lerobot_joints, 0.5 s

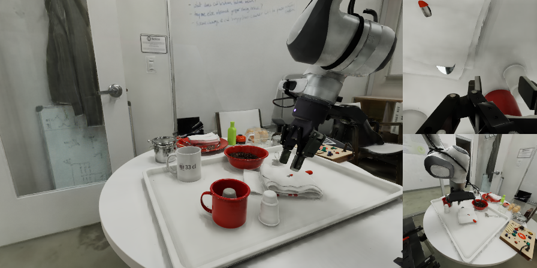R joints -21 11 25 -147 39 157 -101, 456 63 117, 7 33 -94, -93 35 5, 46. Camera 134 490 327, 85 -46 -26, -48 -88 -2
{"j1.pos": -21.5, "j2.pos": 10.6, "j3.pos": 24.9, "j4.pos": -146.7, "j5.pos": 38.8, "j6.pos": 156.8, "j7.pos": -101.1, "grip.pos": 55}

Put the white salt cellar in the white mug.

{"j1.pos": -7.3, "j2.pos": 5.8, "j3.pos": 22.0, "j4.pos": -149.1, "j5.pos": 7.8, "j6.pos": 157.2, "j7.pos": -54.3, "grip.pos": 59}
